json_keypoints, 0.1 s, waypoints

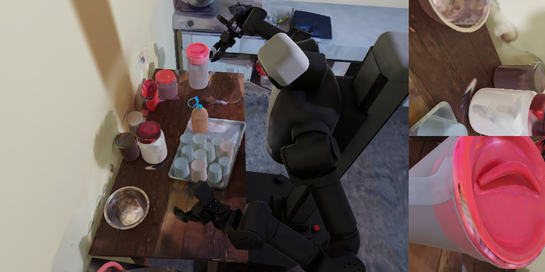R 376 -596 155, 61 40 -69, 41 -90 -17, 44. L 377 263 180, 66 -49 -58, -60 -80 -1, 92. Camera 243 688 1150, 8 -59 -80, -99 -13 0
{"right": {"points": [303.5, -644.4, 237.6, 363.3, -567.2, 160.8, 389.2, -624.7, 149.8]}, "left": {"points": [298.6, 321.1, 249.5, 343.6, 217.8, 180.0, 410.9, 307.4, 180.6]}}

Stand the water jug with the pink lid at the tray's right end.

{"right": {"points": [307.8, -640.5, 231.0, 367.7, -562.9, 154.6, 393.7, -620.9, 143.4]}, "left": {"points": [296.9, 329.8, 247.9, 343.0, 226.4, 179.0, 409.3, 317.2, 178.9]}}
